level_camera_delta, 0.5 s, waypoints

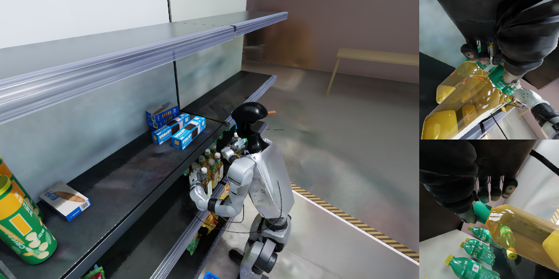R 169 772 1129, -18 9 98, -96 18 -20, 23, tips 0 -82 142, -2 -119 140, 8 -81 91, 20 -85 88, 33 -89 77. L -27 776 794, 66 59 46, -49 -13 86, 22, tips -33 102 112, -31 137 111, -15 99 72, 1 101 74, 16 98 65. Camera 953, 0 57 82, 100 0 0

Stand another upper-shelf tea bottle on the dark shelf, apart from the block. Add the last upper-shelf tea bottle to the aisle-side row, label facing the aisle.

R491498501506498499477t500501500i500500500 L502496513503503505478t500500500i500500500
